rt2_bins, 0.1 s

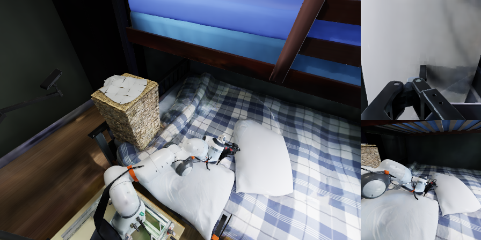R 811 -372 54, 50 -70 -51, -30 41 -86, 56. Camera -107 -417 1258, 58 38 -72, 56 -83 0

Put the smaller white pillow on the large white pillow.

0 128 126 127 128 128 128 96
